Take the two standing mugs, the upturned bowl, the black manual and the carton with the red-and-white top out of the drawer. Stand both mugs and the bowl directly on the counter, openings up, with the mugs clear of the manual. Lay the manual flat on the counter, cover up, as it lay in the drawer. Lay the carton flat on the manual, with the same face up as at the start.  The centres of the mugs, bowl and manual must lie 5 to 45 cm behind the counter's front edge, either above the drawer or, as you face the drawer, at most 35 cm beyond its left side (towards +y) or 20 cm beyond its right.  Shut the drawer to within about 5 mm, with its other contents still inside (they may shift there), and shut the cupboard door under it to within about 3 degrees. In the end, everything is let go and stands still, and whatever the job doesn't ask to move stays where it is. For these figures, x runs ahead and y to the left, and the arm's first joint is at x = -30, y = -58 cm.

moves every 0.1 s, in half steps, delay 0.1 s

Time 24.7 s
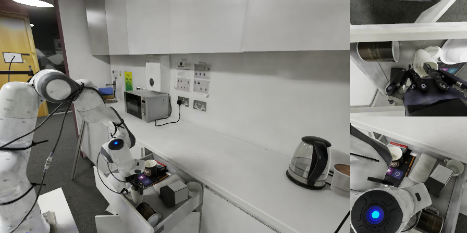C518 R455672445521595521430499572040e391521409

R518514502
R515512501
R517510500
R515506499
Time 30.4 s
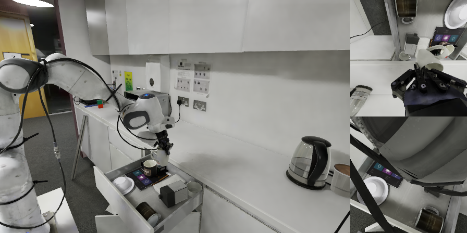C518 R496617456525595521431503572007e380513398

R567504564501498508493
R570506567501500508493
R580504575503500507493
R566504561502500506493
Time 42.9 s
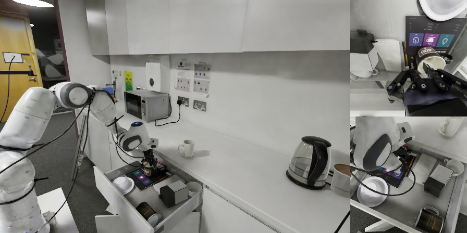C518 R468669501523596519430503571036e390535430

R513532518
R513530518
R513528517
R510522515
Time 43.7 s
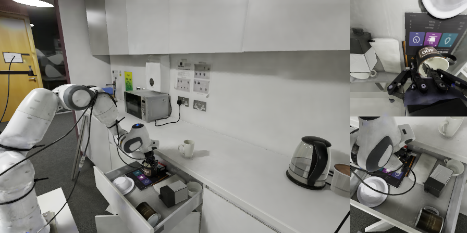C518 R469672502523595519430502571024e392537432

R508514510504502500477
R505512507503500501487
R504508505502498499495
R503508503500498500495
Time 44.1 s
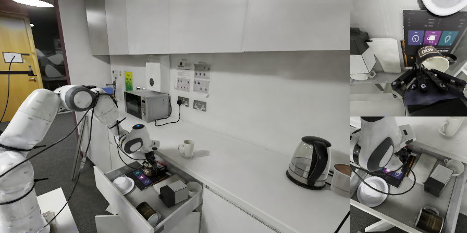C518 R469672503522595521431500572006e393538432

R503508503500498500495
R503508503
R501508502
R501508502
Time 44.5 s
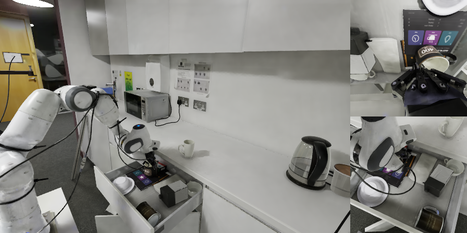C518 R470672503522595521431500572006e393538432

R500508500
R500508500
R497508499
R497508499
R497508499
R497508499
R497508499
R497506499
R497508499
R497508499
R497508499
R497508499
R497508499
R497508499
R483490483
R468472467
R453462443
R437452419
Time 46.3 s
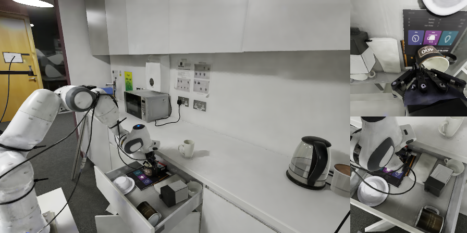C518 R469672503523595522431500572006e393537431

R427442402
R446410390
R471382383
R483390410
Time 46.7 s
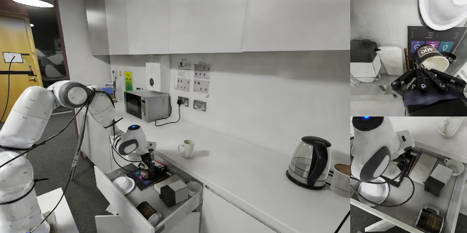C518 R465668492523595520431501572006e390530425

R504376413
R511372415
R526366409
R537360400500500504495
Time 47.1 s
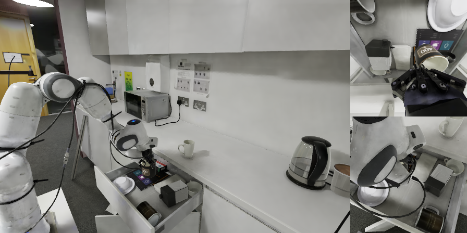C518 R471654482524595521431501572006e387522415

R537376400499502503495
R530396405500504504495
R526414415498504505495
R505438440498502505495
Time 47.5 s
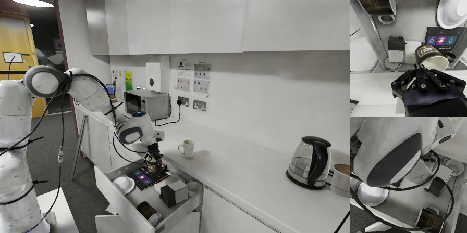C518 R482640469525594521433501574006e385517406

R510444443498504505495
R519442442500504504495
R532438432500506504495
R523442442500504504495
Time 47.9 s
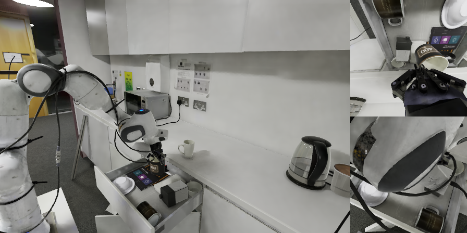C518 R487636462526595520435502576006e384516403

R525440441500506504495
R527438441500506504495
R534434436500508506495
R521442447500506506495
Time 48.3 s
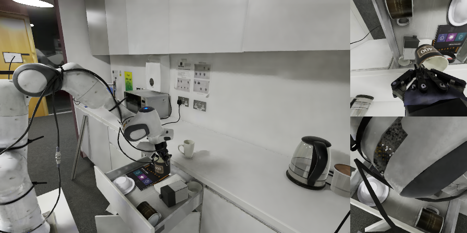C518 R495632454526595518438502578006e385516401

R524440444500506504495
R526440443501506504495
R532436437502506506495
R521444447502504506495
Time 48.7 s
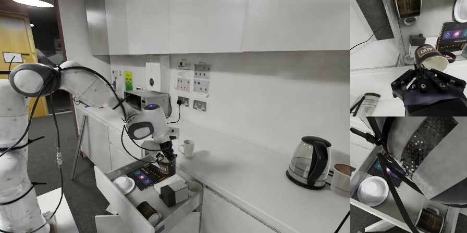C518 R502627447527595517441502581006e386516399

R528442449500506506495
R535442451500506506495
R547440448500508504495
R536452459501506504495
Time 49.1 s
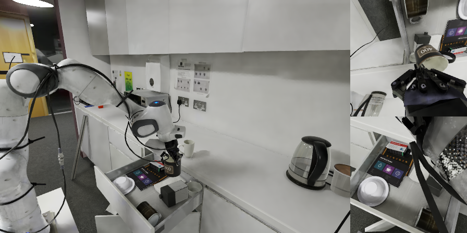C518 R509621439528595517444502583006e387516398

R547460476500504504495
R557466493500504506495
R574466504500504506495
R582470520500504504495
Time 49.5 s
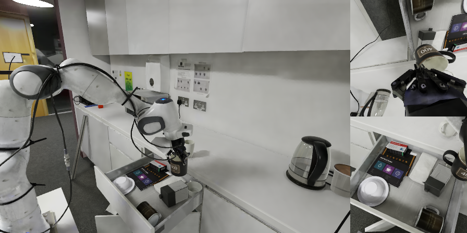C518 R517618437528595516446501584006e392519399

R585476532
R585480543
R560482535
R561480537500504506495
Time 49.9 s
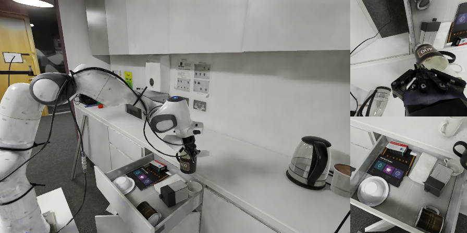C518 R530618443528595516445502584006e400525403

R562478541502504506495
R572474548502506506495
R556474536501506504495
R560476539501506504495
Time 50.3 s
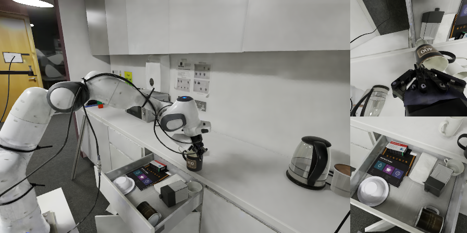C518 R539619449528595517444502583006e408533407

R563476542500506504495
R566472544500506504495
R559472538500506504495
R549486527501508502495
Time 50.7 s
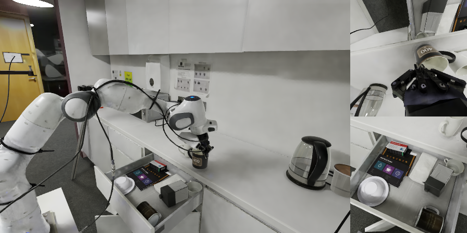C518 R547620456527595517444501583006e415542410

R537496518501508502495
R528500511499508503495
R518496508500506504495
R515490505500506504495
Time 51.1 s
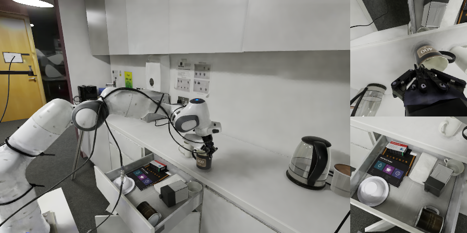C518 R552625459527595517444501583006e420551411

R510480503500506504495
R502484499500506504495
R499488498499506503495
R495494498499508503495
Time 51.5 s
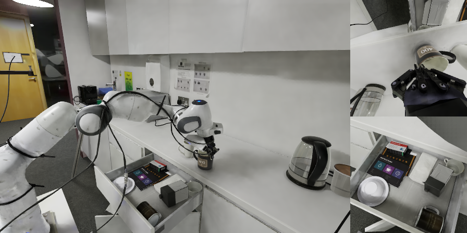C518 R554625459527595517444501583006e422554411

R494500496499508503495
R494502496499508503495
R495502498499506503495
R495502498499506503495
R495500498499506503495
R495500498499506503495
R495500498499506503495
R495500498499506503495
R495500498
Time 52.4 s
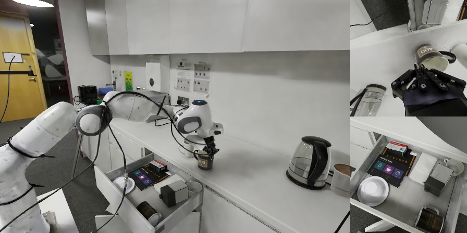C518 R554625459527595517446500584006e422554411

R495500498
R495500498
R495498498
R495498498
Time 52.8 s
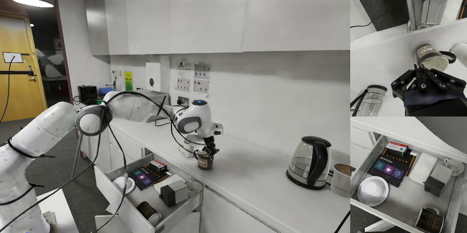C518 R554625459527595517447500585006e422554411

R495498498
R495498498
R495498498496500501531
R495498498496498501531
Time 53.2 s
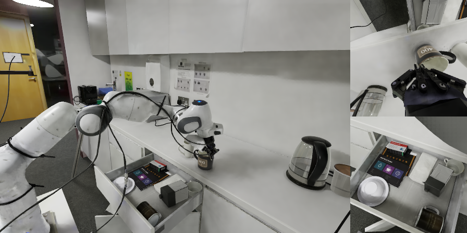C518 R554625459527595517447500585007e422554412

R495498498498498501529
R502494495499500498519
R503492492499500498510
R505492492
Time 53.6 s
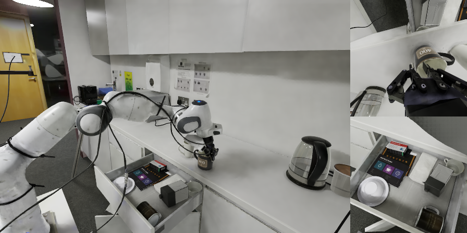C518 R552626460526595516446500584036e422554412

R504492494
R503492497
R502492499
R500494500
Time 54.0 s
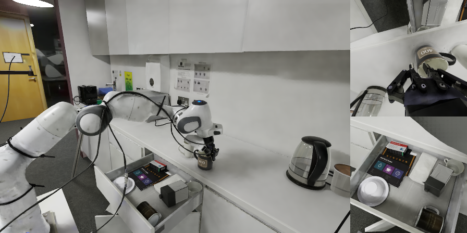C518 R553626459526595516447501585036e422554412

R500496500
hold
R488464492
R477428483
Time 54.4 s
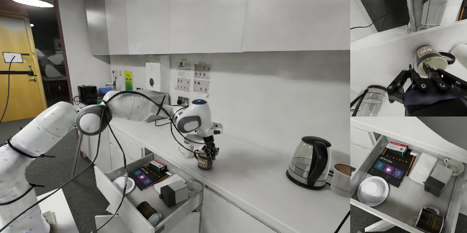C518 R553624459527595516447501585036e421552411

R451426467
R424442452
R403464442
R391486443
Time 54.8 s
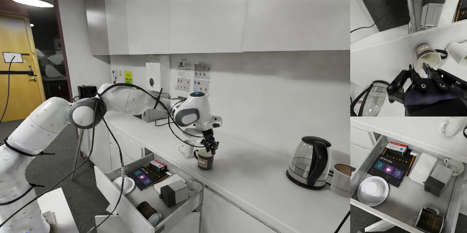C518 R549613454527595516448501585036e416543409

R384496448
R378502450
R403506464
R400510478
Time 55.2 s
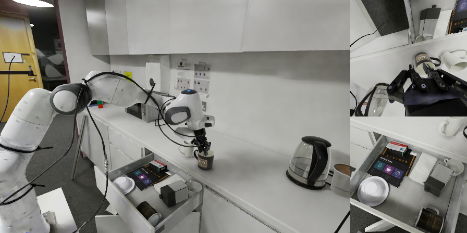C518 R536612447526595516448500585036e406531406

R397516492
R389520499
R411516502
R412518512
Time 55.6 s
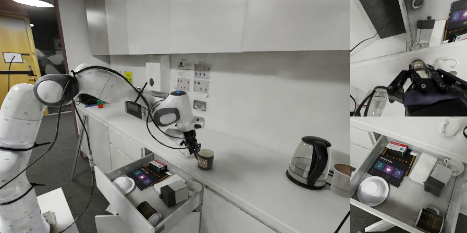C518 R524614447525595516446500584036e398523403

R413522520
R409528530
R426522526
R425522528
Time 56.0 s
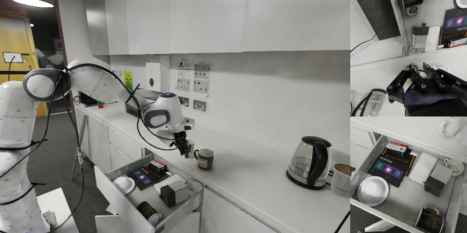C518 R513618451525596516446500584036e392519402

R423522529
R415526534
R431518528
R428518531
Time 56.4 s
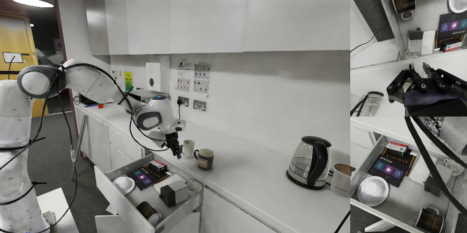C518 R504622456525596515446501584036e387517402

R425520533
R416524538
R430518531
R427518532
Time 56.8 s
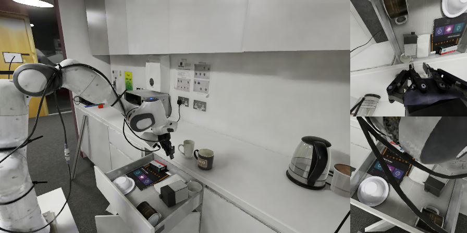C518 R494625461525596515446501584036e383515402

R425520533
R416524538
R433518532
R431520532
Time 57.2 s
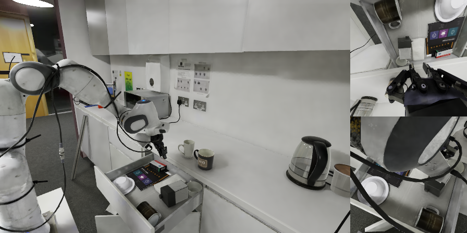C518 R484629467525596515446501584036e380514402

R430524535502500499500
R421530540
R437522532
R438528534502496499500
